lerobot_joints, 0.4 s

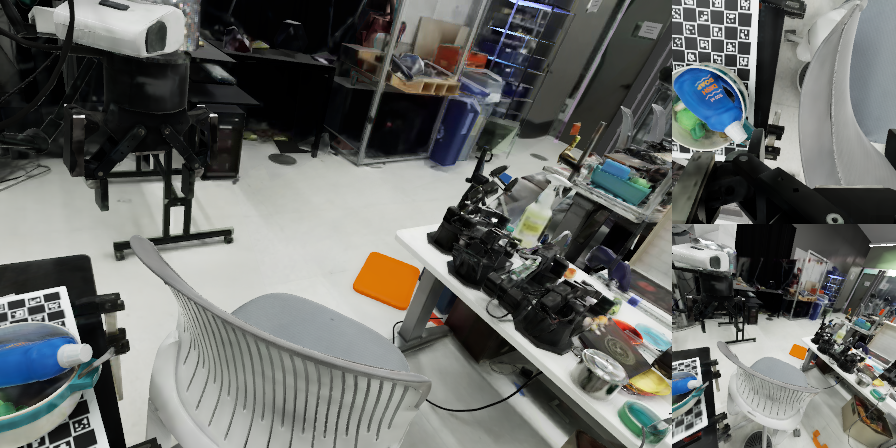R joints -6 -26 11 -152 5 127 79, 380 34 401, 0 0 -100, 98 20 0, 87. Camera 314 -403 653, 53 69 -49, 84 -49 23
{"j1.pos": -5.7, "j2.pos": -25.6, "j3.pos": 11.1, "j4.pos": -152.5, "j5.pos": 4.9, "j6.pos": 126.9, "j7.pos": 79.4, "grip.pos": 99}

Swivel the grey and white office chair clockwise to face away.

{"done": true}
